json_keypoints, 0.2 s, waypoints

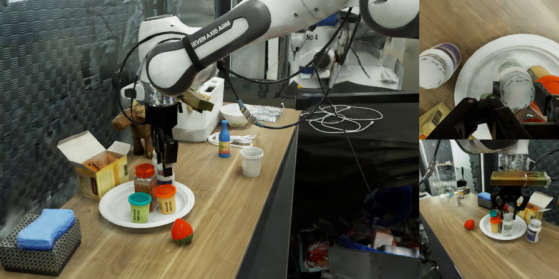R 611 -143 88, 0 0 -100, -59 80 1, 40. Camera 286 742 569, 22 -89 -40, -97 -24 0
{"arm": {"points": [611.3, -143.6, 208.5, 628.5, -167.2, 88.3, 593.0, -119.2, 88.6]}}

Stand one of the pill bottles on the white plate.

{"arm": {"points": [615.0, -143.4, 206.7, 620.2, -151.0, 86.6, 608.6, -134.7, 86.8]}}
